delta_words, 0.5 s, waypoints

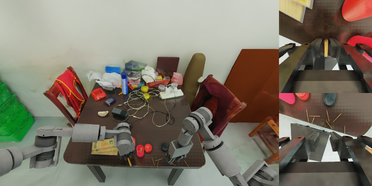R 186 768 283, -1 100 0, 96 0 29, 27. L -80 883 343, -1 100 0, 91 0 41, 19. Base. Camera 900, 0 68 73, 100 0 0

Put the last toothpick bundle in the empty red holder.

R right 0 tipaway 0 open 2 L right 1 down 2 away 1 tipaway 0 close 1 B500500500
